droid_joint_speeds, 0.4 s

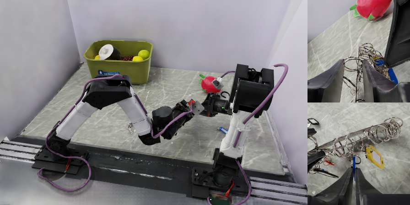R joints -12 88 28 16 -72 -12, 285 -202 92, 41 89 -22, 75 -46 -48, 4. L joints -76 133 65 79 -50 42, 264 -158 128, 89 -43 13, -30 -78 -54, 23. Camera -452 -143 705, 77 14 -62, 17 -98 0

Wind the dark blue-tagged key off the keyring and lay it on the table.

[-0.04, 0.08, 0.18, -0.40, -0.03, 0.36, 1.00, 0.00, 0.01, 0.02, -0.01, -0.01, 0.00, 0.87]
